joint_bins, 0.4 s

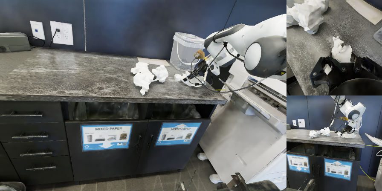R joints -13 64 -10 -53 49 122 87, 833 -145 30, 37 45 -81, 78 -63 0, 70. Camera 35 376 408, 81 -25 -54, -19 -97 17

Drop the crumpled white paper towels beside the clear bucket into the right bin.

128 126 128 127 128 128 128 91
